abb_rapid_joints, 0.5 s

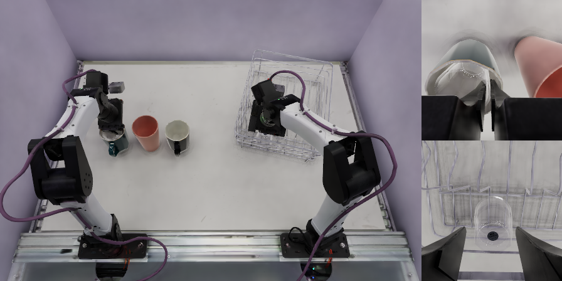R joints 24 100 73 -39 16 33, 360 -174 99, 46 -10 -88, -21 -98 0, 65. L joints 4 98 74 -45 6 2, 357 315 106, 35 -8 -93, 0 -100 8, 6. Camera -165 16 968, 49 -1 -87, 0 -100 1
T_ROB_R: MoveAbsJ [23.9,100.3,73.2,-39.2,16.1,32.5], vmax, fine, tool0;
T_ROB_R: g_MoveTo 64.9;
T_ROB_L: MoveAbsJ [4.3,98.0,73.7,-45.2,5.6,2.3], vmax, fine, tool0;
T_ROB_L: g_MoveTo 5.8;

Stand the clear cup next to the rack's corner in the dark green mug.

T_ROB_R: MoveAbsJ [23.8,100.9,73.2,-39.4,15.8,32.4], vmax, fine, tool0;
T_ROB_R: g_MoveTo 64.6;
T_ROB_L: MoveAbsJ [4.3,99.4,73.9,-45.1,5.7,2.4], vmax, fine, tool0;
T_ROB_L: g_MoveTo 0.0;
